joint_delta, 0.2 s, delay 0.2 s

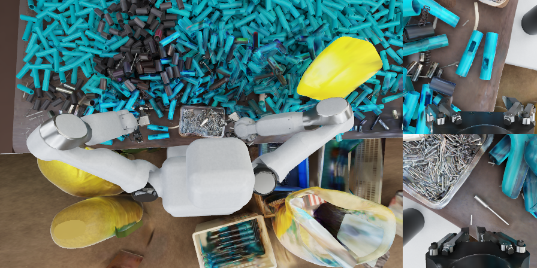R joints -136 -36 63 137 129 -26 49, 209 -194 49, 0 0 -100, 52 -86 0, 12. L joints 90 57 -17 -135 -71 17 12, 242 311 128, 0 0 -100, -97 -23 0, 87. Camera 59 11 1407, 12 -1 -99, -5 -100 1

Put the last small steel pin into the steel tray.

R433465506455497569494499 L500499500499500500500501
